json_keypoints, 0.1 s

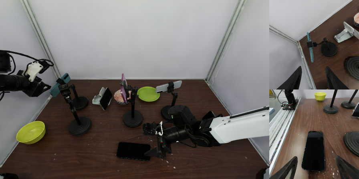R 184 -46 70, 0 84 -54, 100 -1 0, 85. L 389 425 226, 78 -13 -61, -44 -81 -38, 53. Camera -88 6 583, 77 0 -63, 0 -100 0
{"right": {"points": [183.3, -146.8, 135.1, 131.6, -45.5, 70.3, 236.2, -46.4, 69.8]}, "left": {"points": [295.3, 440.9, 299.9, 372.7, 395.4, 212.3, 404.9, 454.8, 240.5]}}

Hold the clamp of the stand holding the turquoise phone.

{"right": {"points": [183.3, -146.5, 133.9, 131.3, -44.9, 69.3, 237.3, -46.2, 68.8]}, "left": {"points": [318.9, 445.0, 281.9, 402.7, 396.1, 202.1, 430.9, 460.1, 226.9]}}
